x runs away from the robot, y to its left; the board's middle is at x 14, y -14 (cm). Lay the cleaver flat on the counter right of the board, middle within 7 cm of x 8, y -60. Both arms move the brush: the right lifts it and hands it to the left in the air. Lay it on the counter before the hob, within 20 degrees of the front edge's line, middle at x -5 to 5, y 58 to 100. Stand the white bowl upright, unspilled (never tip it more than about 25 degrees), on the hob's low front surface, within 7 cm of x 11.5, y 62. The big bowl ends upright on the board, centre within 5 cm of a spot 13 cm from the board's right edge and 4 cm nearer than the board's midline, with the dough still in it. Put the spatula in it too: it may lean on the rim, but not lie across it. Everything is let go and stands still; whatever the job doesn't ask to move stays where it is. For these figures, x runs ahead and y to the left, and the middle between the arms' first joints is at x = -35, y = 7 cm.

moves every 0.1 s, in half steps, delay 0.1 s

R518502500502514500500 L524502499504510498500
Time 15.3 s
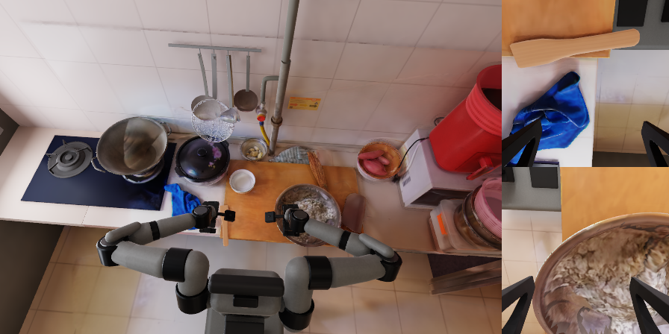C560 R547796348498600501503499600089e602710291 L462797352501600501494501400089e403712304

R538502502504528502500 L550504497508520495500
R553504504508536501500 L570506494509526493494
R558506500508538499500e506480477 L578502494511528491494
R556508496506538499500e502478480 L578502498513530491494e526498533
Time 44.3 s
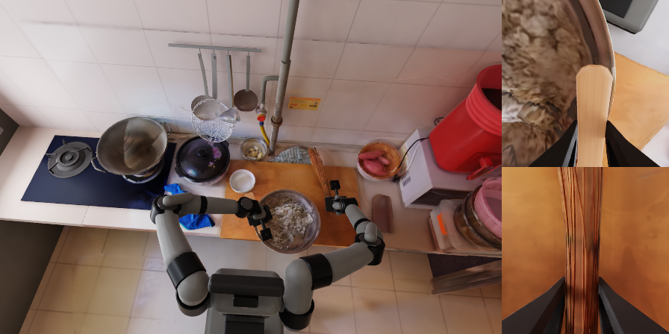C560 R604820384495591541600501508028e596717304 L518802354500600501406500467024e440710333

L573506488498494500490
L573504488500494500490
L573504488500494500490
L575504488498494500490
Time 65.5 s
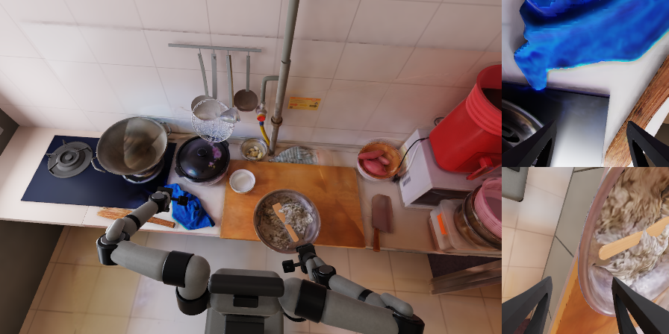C560 R560802320486589545474453585056e595691251 L405811382481596521490520402062e405707303

L577492510497500494500
L575494508495500494500
L577492508497502494500
L577492510499502494500
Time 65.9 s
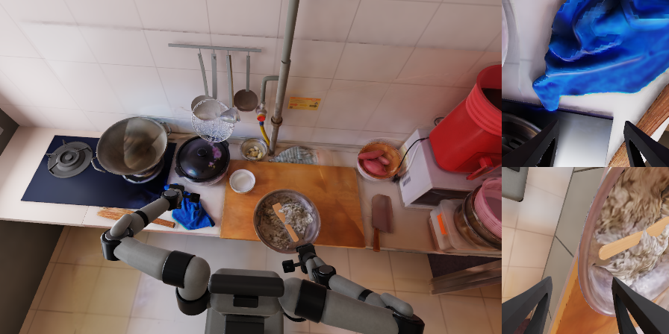C560 R560802320486589545474453585056e595691251 L421810384484597520491519402058e407708308

L577490510497500494500
L577492510497500494495
L580490511499502492494e511516523
L580490511499502492500e513518523
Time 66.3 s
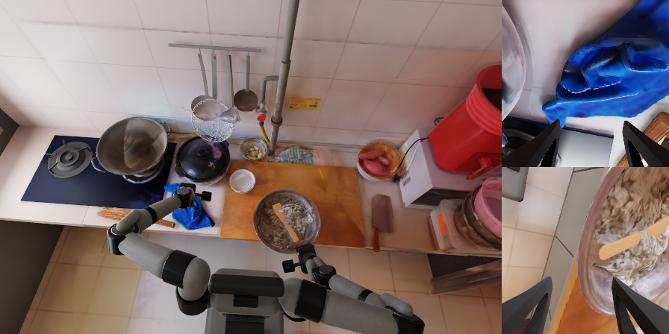C560 R560802320486589545474453585056e595691251 L435808386488597520492519402052e409709312

L575494508497500494500
L575500502495500494500
L581498503495502494500
L579494507497502494500
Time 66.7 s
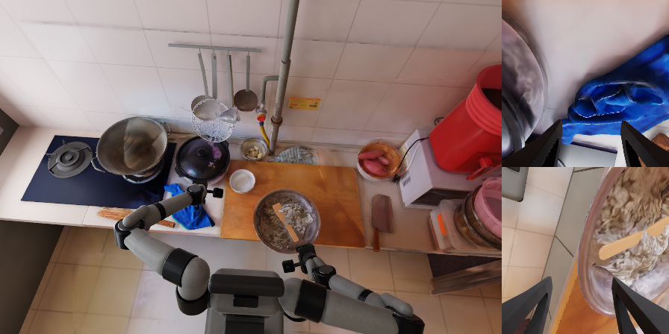C560 R560802320486589545474453585056e595691251 L447807388490598519493519402052e412712316

L581492507497502494495
L579492507497502494495
L579492507495502492500
L577492508497500492500
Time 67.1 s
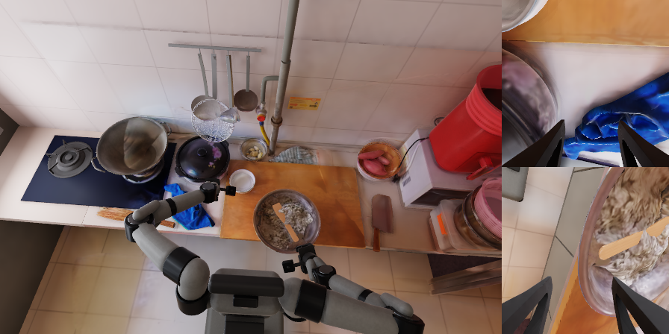C560 R560802320486589545474453585056e595691251 L464805390495598518492518402047e418715323

L571494506
L573498504495500494500
L577496506495500494495
L569494507497500494495
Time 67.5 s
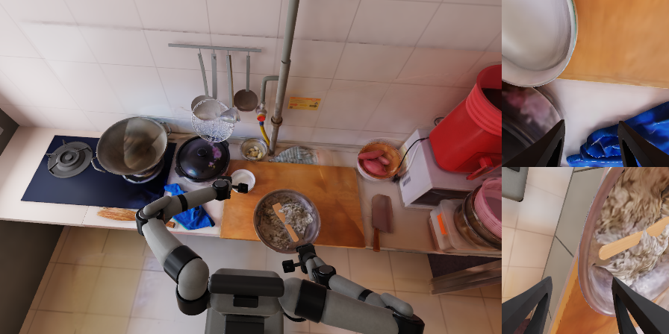C560 R560802320486589545474453585056e595691251 L476804392497598518493517402046e424718328

L548498501
L538500500
L532500503
L538498502498500496500
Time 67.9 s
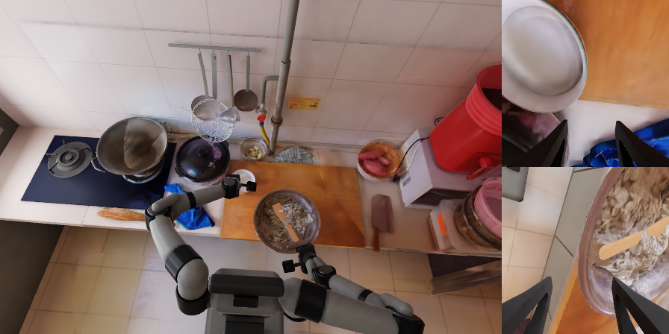C560 R560802320486589545474453585056e595691251 L486804393498599517494517402042e430720332

L536496500
L518500500
L514502498
L514500500
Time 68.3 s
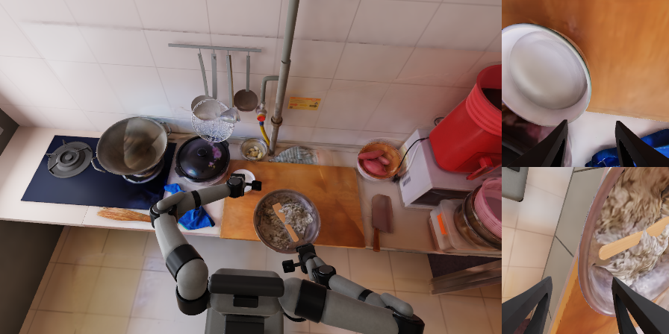C560 R560802320486589545474453585056e595691251 L491803394500599517494517402042e433721333

L516498500
L514498500496500498500
L512498501
L512498501
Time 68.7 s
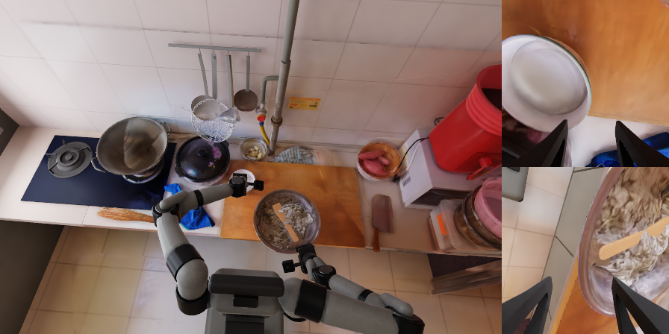C560 R560802320486589545474453585056e595691251 L493803394500599516494516401042e435722334

L514498500
L510498499
hold
hold
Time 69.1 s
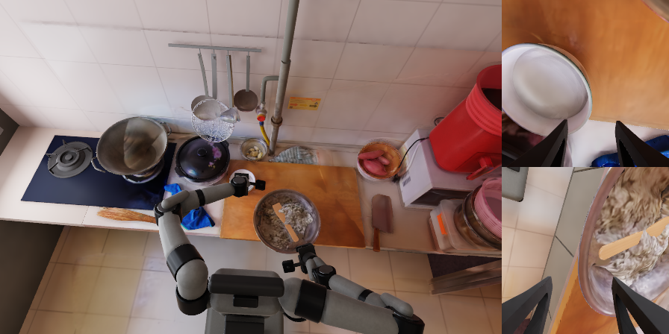C560 R560802320486589545474453585056e596691253 L495803394501599516493516401042e436722335

hold
R499518510 L500520504500498498500
R498536522 L499542508
R493548527 L499558508
R487548526 L503558508
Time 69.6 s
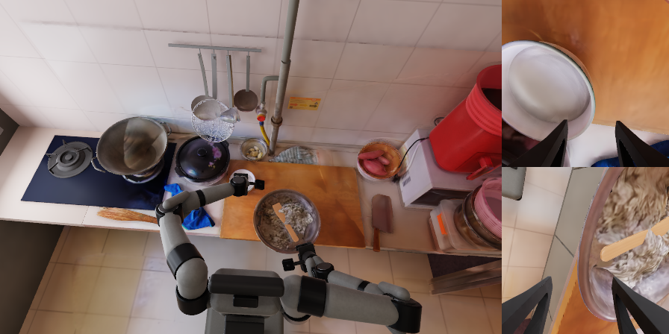C560 R560807324487588545474453585056e598694263 L494809396501599515496515401042e437725335

R488542515e518540552 L507544507
R489532511e515536529 L507534505
R496526496 L507522505
R495520492 L504516504
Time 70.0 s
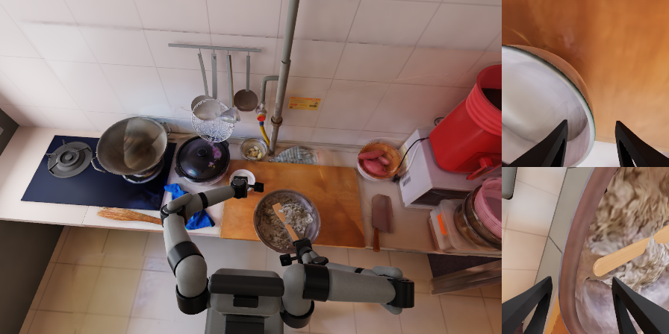C560 R559814326487588545474453585056e601700273 L494816396501599514496514401042e439730335

R498508502498500500460 L504508504502502500460
R501502506500500500460 L504502504502502500460
R500500504500500500460 L504500504502502498473
R500500502500500500480 L504500502502502498494
